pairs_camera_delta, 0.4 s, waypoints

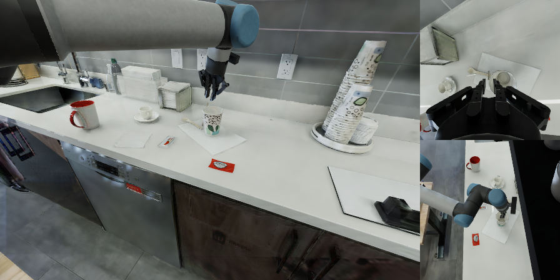R 1 -185 690, -17 63 76, 79 55 -28, 20. Camera 385, 3 -85 -53

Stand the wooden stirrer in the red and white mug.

position x=-4 y=+7 z=+7 rotation rx=+0.0 ry=+0.2 rz=+0.3 grip=+1
